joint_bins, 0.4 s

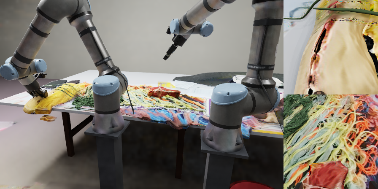R joints -55 -92 -109 -48 118 -50, 464 63 277, 0 57 -82, 100 0 0, 88. L joints 7 -116 -113 -46 60 99, 202 801 23, 50 -1 -87, -2 -100 0, 35. Camera -728 -120 425, 92 26 -31, 27 -96 0

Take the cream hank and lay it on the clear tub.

128 128 128 128 128 128 255 128 133 129 124 128 128 0
